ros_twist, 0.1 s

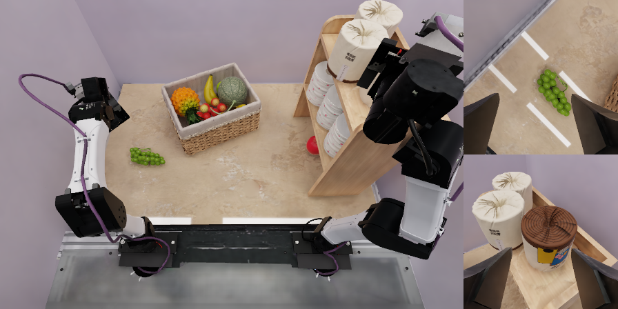R 221 -316 594, 86 -51 0, -51 -86 2, 70. L 333 431 246, 48 50 -72, 72 -69 0, 84. Camera -159 8 945, 48 0 -88, 0 -100 0

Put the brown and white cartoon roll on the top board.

finished: true
